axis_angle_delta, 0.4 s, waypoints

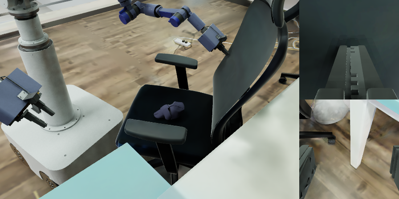R 374 -299 875, 63 34 -70, 48 -88 1, 41. L 591 540 796, 81 12 -57, 14 -99 -1, 0. Camera 906 -510 1353, -46 62 -64, 80 60 0

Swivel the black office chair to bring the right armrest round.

right position: 0.0 0.0 0.0; gripper: 4.1
left position: 2.1 -1.2 0.1; rotation: 0.06 0.00 -1.00 3.3
